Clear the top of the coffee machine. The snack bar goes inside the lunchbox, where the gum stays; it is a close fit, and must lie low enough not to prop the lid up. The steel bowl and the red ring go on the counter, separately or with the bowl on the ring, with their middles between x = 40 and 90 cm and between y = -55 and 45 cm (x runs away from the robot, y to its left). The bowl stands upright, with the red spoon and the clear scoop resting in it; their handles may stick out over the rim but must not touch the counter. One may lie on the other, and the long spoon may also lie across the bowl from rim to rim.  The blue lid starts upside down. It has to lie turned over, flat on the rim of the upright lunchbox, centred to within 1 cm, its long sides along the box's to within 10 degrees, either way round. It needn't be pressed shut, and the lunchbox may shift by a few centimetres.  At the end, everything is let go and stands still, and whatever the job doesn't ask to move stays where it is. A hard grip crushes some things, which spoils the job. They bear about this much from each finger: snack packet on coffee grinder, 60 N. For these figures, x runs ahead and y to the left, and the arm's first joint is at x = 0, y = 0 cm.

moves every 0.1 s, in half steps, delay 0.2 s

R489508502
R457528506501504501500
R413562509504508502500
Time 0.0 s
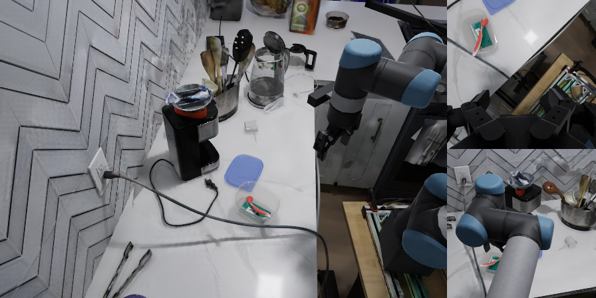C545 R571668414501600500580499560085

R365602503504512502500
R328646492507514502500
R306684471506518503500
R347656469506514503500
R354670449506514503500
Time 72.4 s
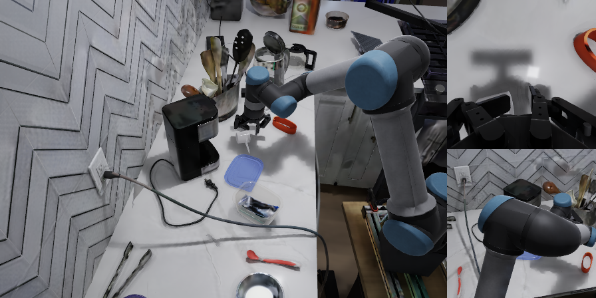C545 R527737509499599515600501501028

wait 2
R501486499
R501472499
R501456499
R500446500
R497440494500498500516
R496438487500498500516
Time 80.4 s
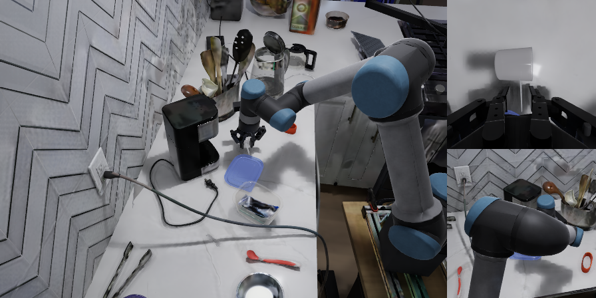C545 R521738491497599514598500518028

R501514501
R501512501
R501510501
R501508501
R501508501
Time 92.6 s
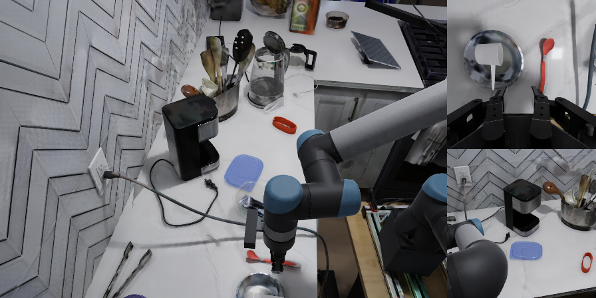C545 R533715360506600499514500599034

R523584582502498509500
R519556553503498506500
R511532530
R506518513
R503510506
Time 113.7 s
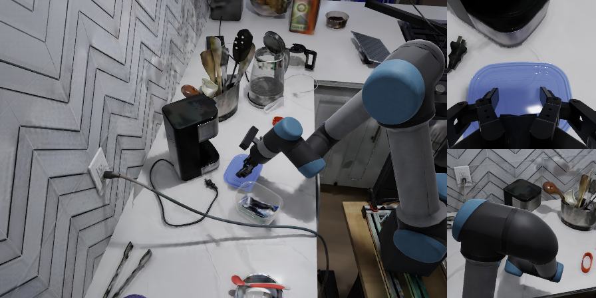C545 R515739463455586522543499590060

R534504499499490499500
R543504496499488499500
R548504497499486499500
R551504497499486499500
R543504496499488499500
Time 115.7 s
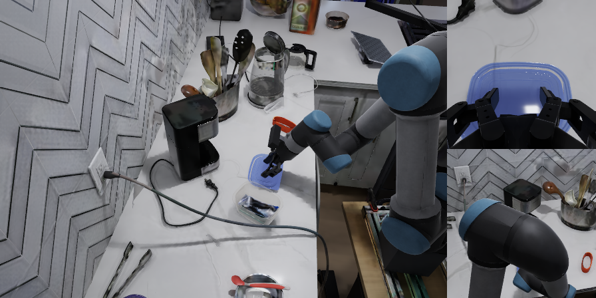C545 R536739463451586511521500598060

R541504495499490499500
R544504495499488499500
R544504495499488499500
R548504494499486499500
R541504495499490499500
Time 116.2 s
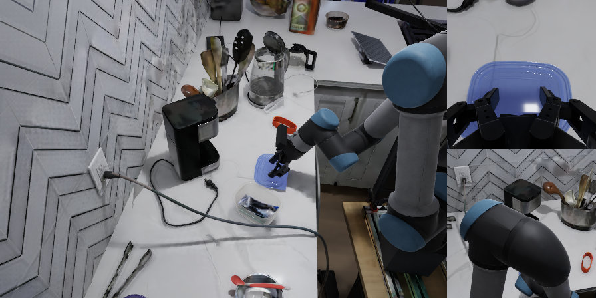C545 R542739463450586508515499599060

R543504494499488499500
R544504495499488499500
R548504494499488499500
R541504495499490499500
R543504494497490500500
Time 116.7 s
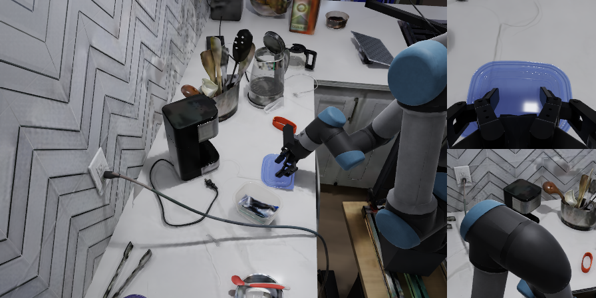C545 R548740462450587505509499600060

R546504494497488500500
R548504494497486500500
R540504493499488499500
R543502494499488499500
R543502494499488499500
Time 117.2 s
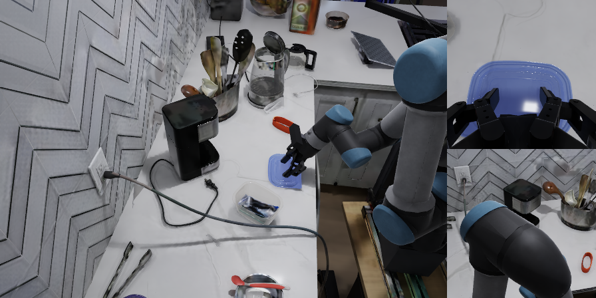C545 R554740462450586502503500600060

R548502494499488499500
R540504493499490499500
R540504493500490500500
R540504493500490500500
R541504492500488500500
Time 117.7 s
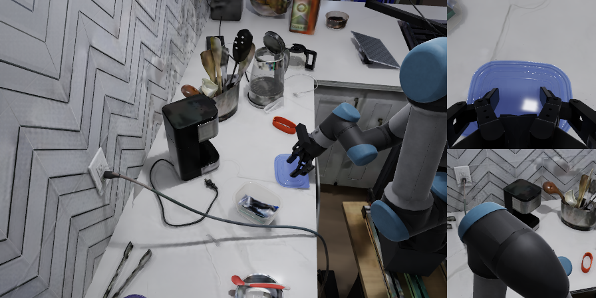C545 R560740462450587499497499600060

R540502493497488500500
R540502493497490500500
R537502493497490500500
R534502493499492499500
R531504493499492499500
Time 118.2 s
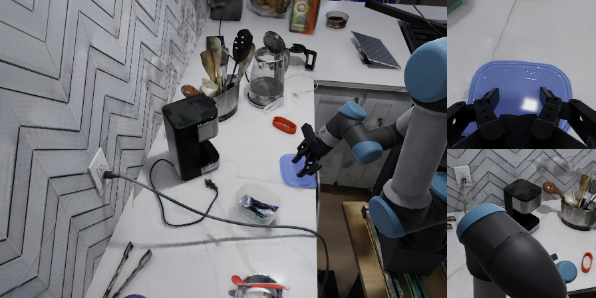C545 R565740462450586496491499600060

R529504493499492499500
R526504493499494499500
R522504494
R522502494499496499500
R519502494499496499500
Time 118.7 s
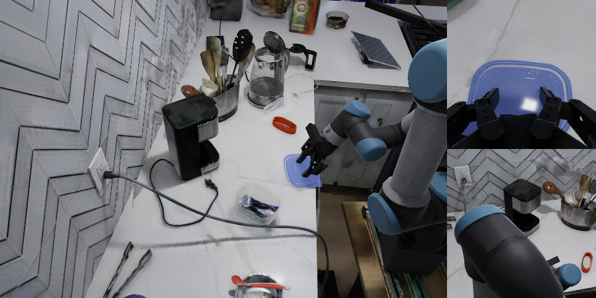C545 R569740462450587494487499599060

R519502494497496500500
R517502495499496501500
R516504494499496501500
R514504495
R513504494499496499500
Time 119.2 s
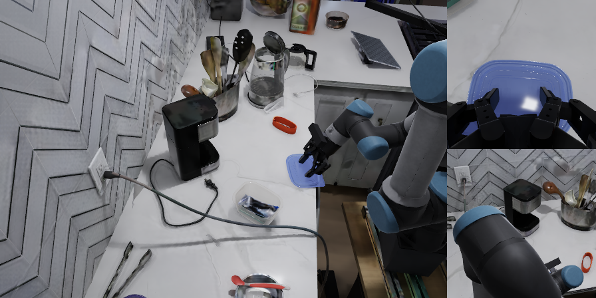C545 R571740462450587493485500599060

R513502494
R513502494
R512502495
R512502495499496499500
R512504495
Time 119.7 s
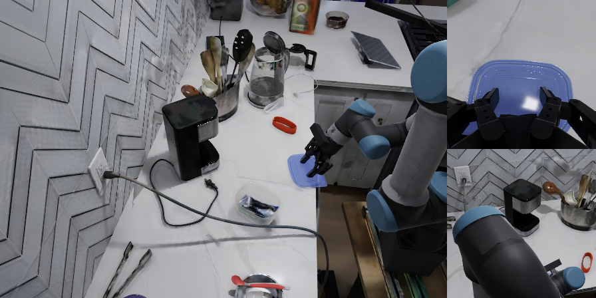C545 R573740462451587492483500599060

R512504495
R513502496
R513502496
R513502496500498500500
R510502496
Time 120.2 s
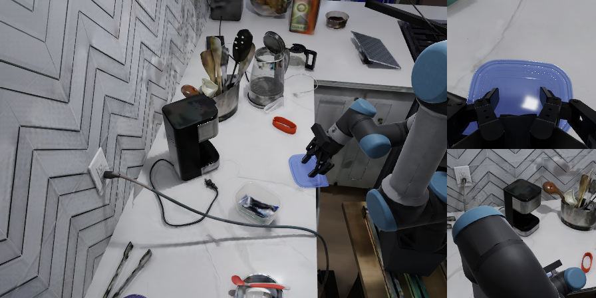C545 R574740462451587491482500598060

R509502495
R506502495
R505502493
R500500500
hold
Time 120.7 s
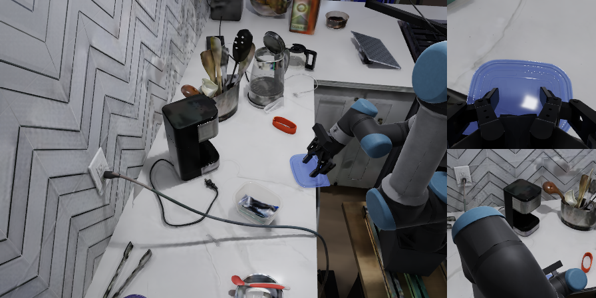C545 R575740462451587491481499598060

R500498500
hold
hold
hold
hold
hold
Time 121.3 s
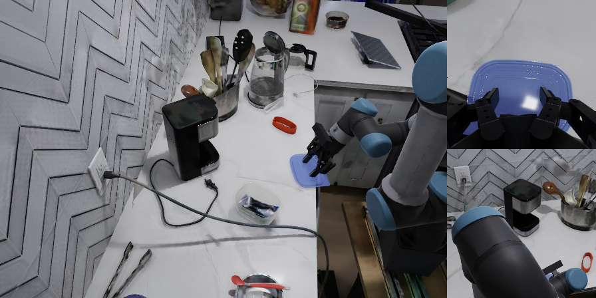C545 R575740462451587491481500598060

R511480501499502501500
R520460501496504501500
R548440505488510505500
R572424511481514506500
R583424511478518509500
R586428511477518510500
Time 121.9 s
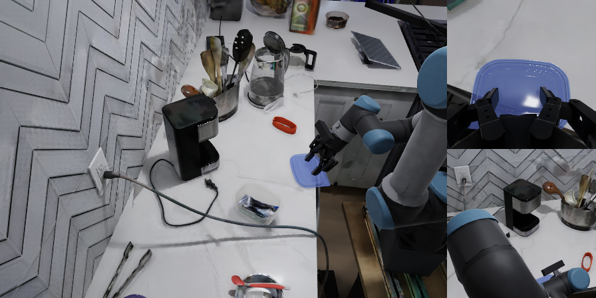C545 R578736462450586490483502598060

R565446509483514508500
R542464505488510505500
R524478503494506503500
R513488502
R504492502
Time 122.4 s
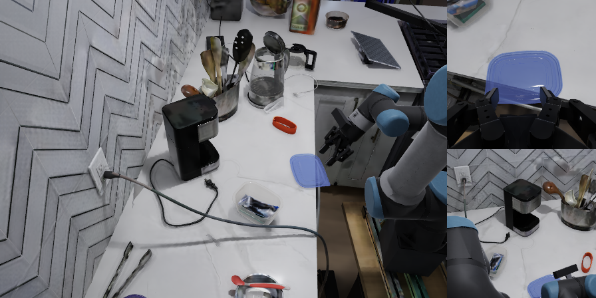C545 R588727464446583485490512599060

R501494501
R501496501
hold
hold
hold
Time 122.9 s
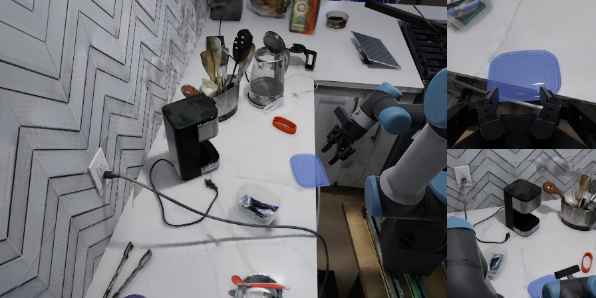C545 R589726464446583485491512599060

hold
R503508500491506502500
R513528496471522507500
R526552493438548515500
R537572488404576525500
R545580484372600538500
R545574487349618548500
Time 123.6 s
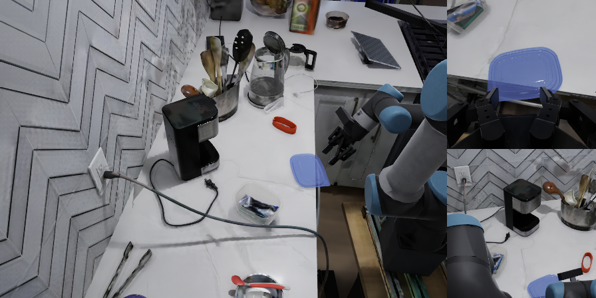C545 R591728464442579481499522597060

R541556492340624556500
R537534505344620560500
R531516513361606558500
R522504515391582550500
R514500512426554535500
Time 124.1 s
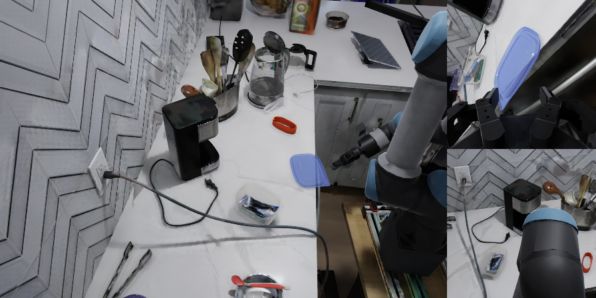C545 R598739463413544478531583546060

R507498507455530522500
R501498501475516512500
R500500497487506506500
R499500496494504503500
R499500496
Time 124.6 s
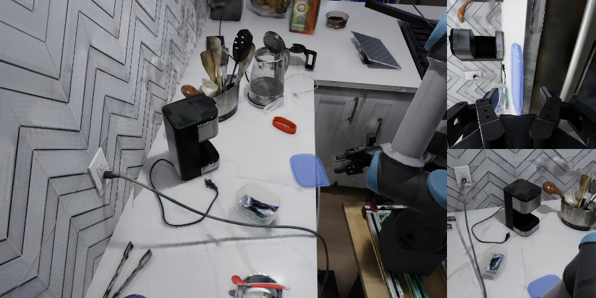C545 R600739465403522492522598504060

R497500497
R497500497
hold
hold
hold
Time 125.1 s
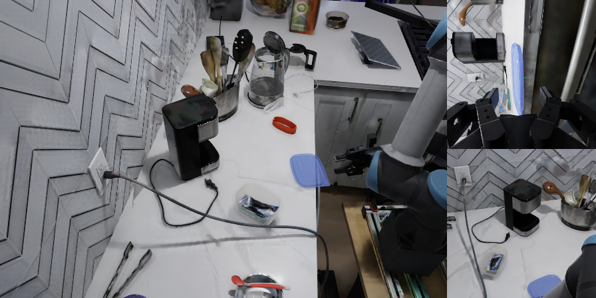C545 R600739465402521493521598501060

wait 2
R493500501500498500474
R486502499500498500474
R477502499500498500474
R475504499
R479504498500500500485
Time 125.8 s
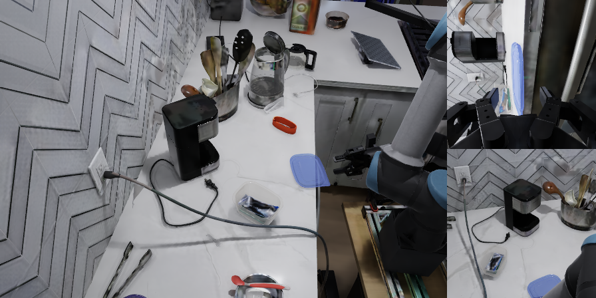C545 R599739464403521492521598501055

R479504498
R479504498
R480502499
R480502499
R480502499
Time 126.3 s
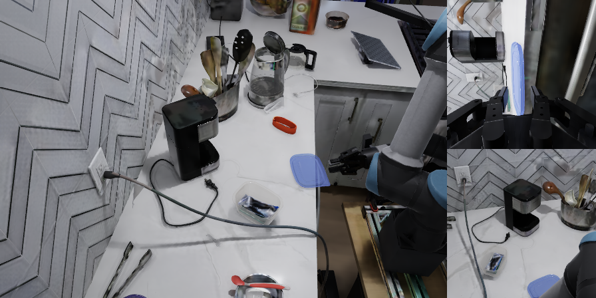C545 R596739464403521492521598502034

R482502498
R485502498
R485504498
R486504496
R486504496
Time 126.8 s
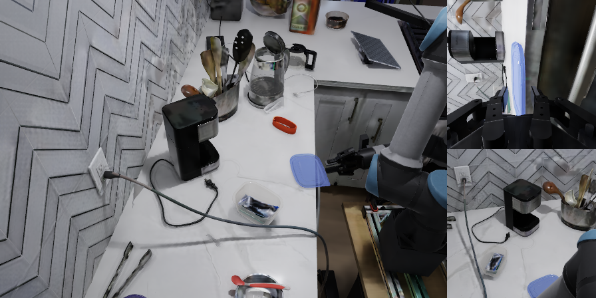C545 R593740464403521492521598502034

R487502498
R487502498
R490502498
R492502500
R492502500
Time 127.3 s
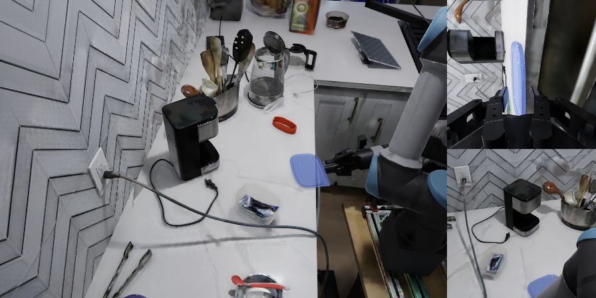C545 R591740464403521492521598502034

R492502500
R492502500
R492502497
R492502497
R492502497
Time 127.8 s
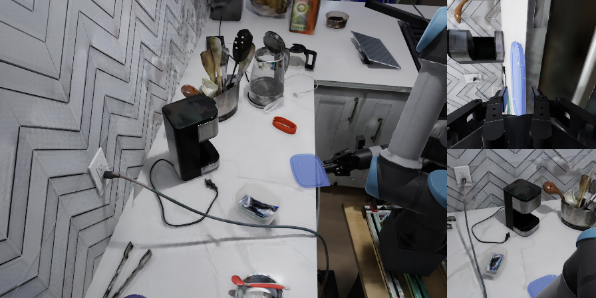C545 R590740464403521492521598502034

R493502498
R492502500
R492502500
R492502500
R493500498
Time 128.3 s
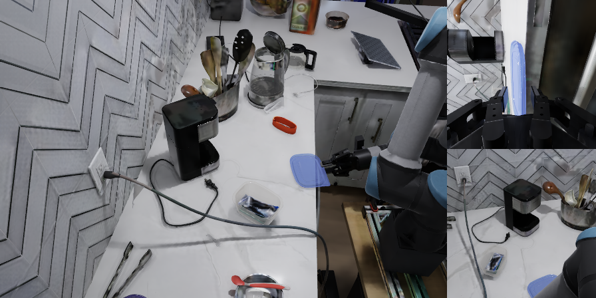C545 R589741464403521492521598502034

R496500498
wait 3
R499492499
R497484500
R497474500
R497468500
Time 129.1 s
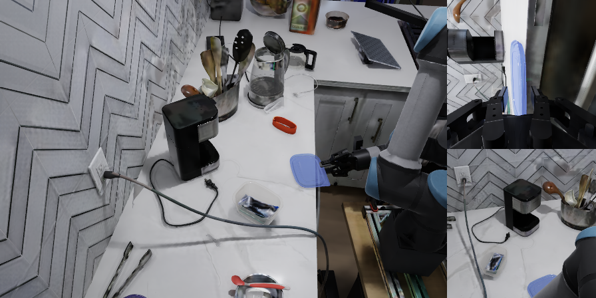C545 R588741464403521492521598502034

R497474500500500500466
R497482500500500500466
R497488500500500500466
R500494500
R500496500500500500477
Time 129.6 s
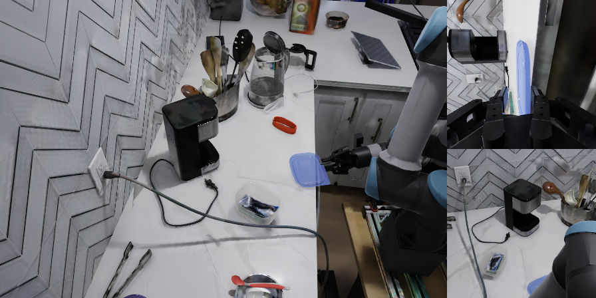C545 R588737464403521492521598501029

R500498500500500500491
R500498500500500500491
R500500500500500500491
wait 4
R491474502500498500491
R481448503
R453424508500490500491
R426406513500484500491
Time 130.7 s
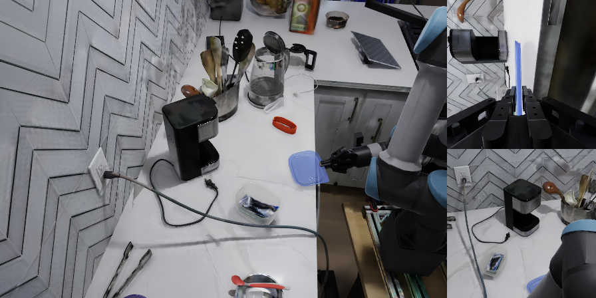C545 R587736463403521492521598501009

R404398517500478500491
R389394520501474501491
R380392520501472501491
R376392521503472500491
R380398520501474499491
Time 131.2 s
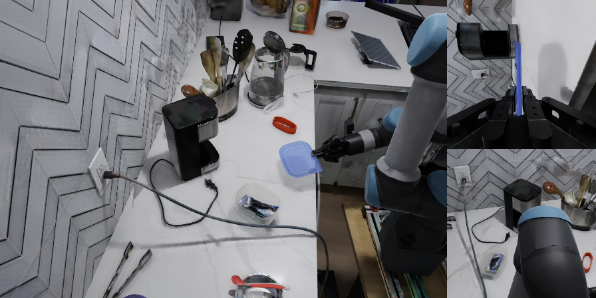C545 R576723465404521484521598503009

R387404519501476499491
R417430513543474512491
R446452509585470525491
R469472504624466539491
R484484503649464548491
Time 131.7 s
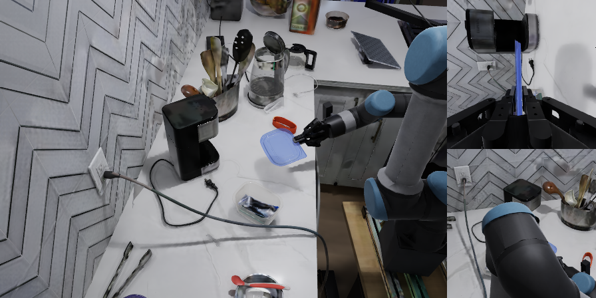C545 R560709468406521471519598510009

R493490504665462553491
R496494504670462556491
R498496504676460557491
R498496504680460558491
R500498503684460560491
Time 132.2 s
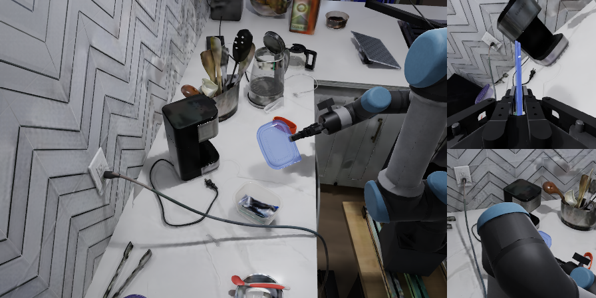C545 R557707468407521470491567574009

R500498503688458561491
R500498503691458562491
R500498503695456563491
R500498503699456565491
R500498503704454566491
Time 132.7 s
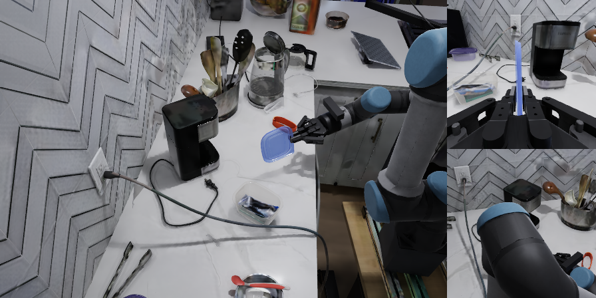C545 R557707468407521470467487593009

R500498503708454568491
R500498503712452570491
R500498503676462557491
R500498503638470545491
R500498503600478533491
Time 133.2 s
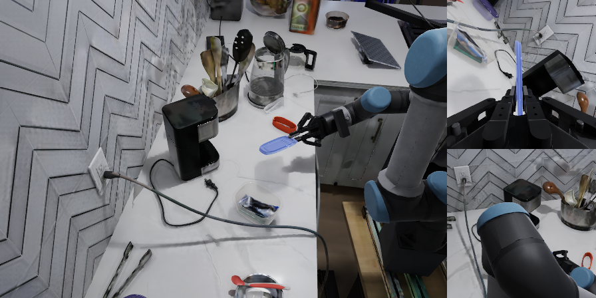C545 R557707468407521470467417545009

R500498503564486520491
R500498503535492512491
R500498503518496505491
R500498503508498503491
hold
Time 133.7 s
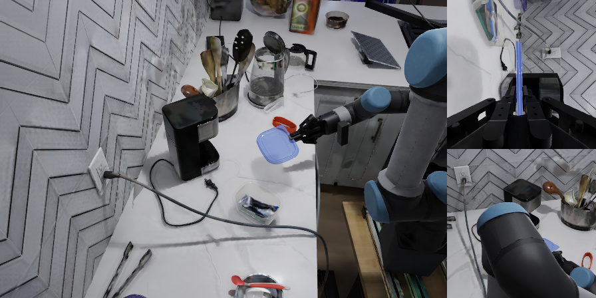C545 R557707468407521470480402496009

hold
hold
hold
hold
hold
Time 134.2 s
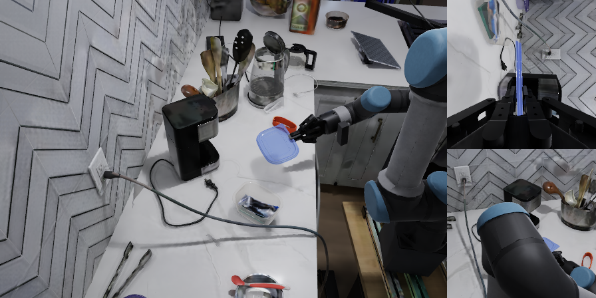C545 R557706468407521470481402493009

hold
R491506487497494500491
R464516452496474501491
R434530401494450505491
R408544348492426510491
R399550311491410517491
R406548302489410518491
R426540329489424518491
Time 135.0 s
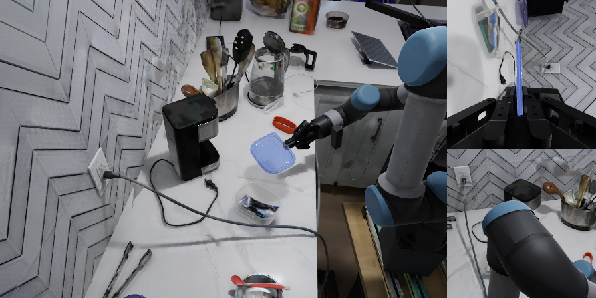C545 R550709459413518454484402493009

R452526379492448512491
R474516424494468508491
R488508460498482504491
R495504480499490501491
R499502490
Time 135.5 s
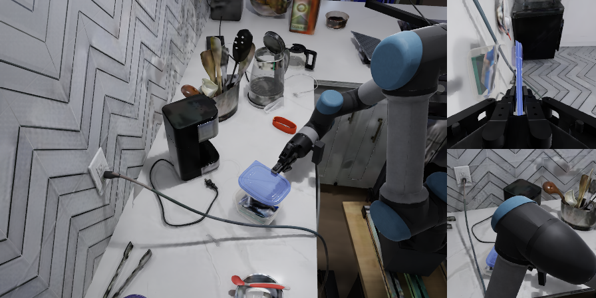C545 R540715437434509426494400493009

R500502494
hold
hold
hold
hold
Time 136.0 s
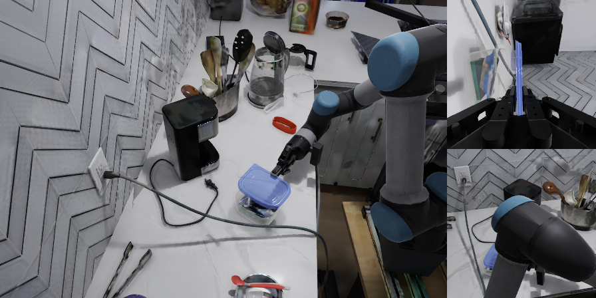C545 R539715435436509424494400494009

hold
R496510496
R492518491499502501491
R488528487
R484534482
R485532484497502503491
R491528487
R493522490
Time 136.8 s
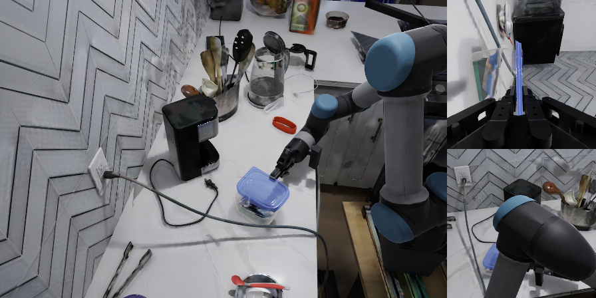C545 R538718433436508424495400494009

R497516494499500501537
R499510496500500500537
R500506497500500500537
R499504499500500500537
R500502497500500500530
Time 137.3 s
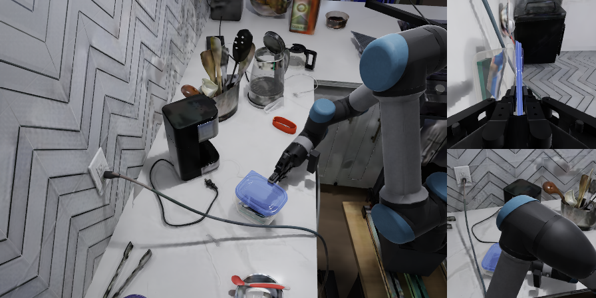C545 R537721432436507424496400495013

R500502497499500499514
hold
hold
hold
hold
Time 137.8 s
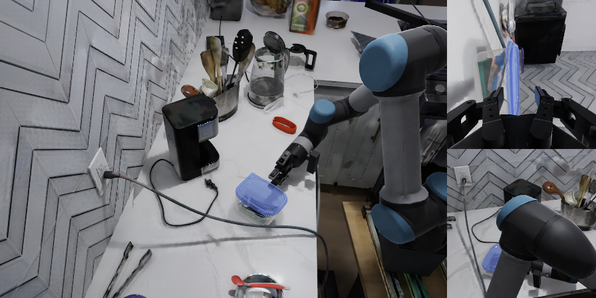C545 R537721432436507424495400495046

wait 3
R505500509
R511500515
R516500521
R519500524
R520498525
R517498522
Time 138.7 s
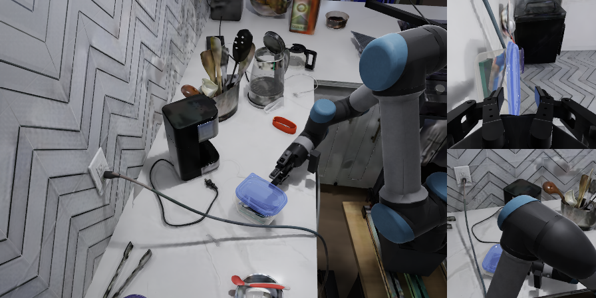C545 R538721433436507424495400495046

R513498518
R512496513
R508496509501500501478
R505496506501500501478
R503496506501500501478
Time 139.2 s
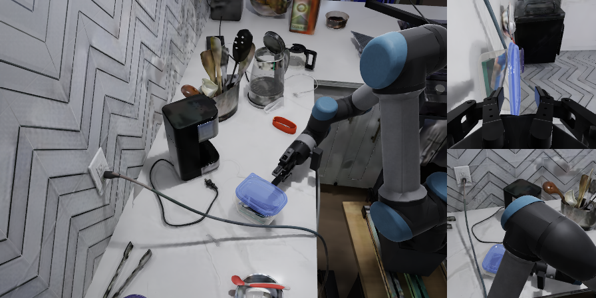C545 R540721435436507424495400495046

R501498504
R501498504501500501489
R501498504
R501498504
hold
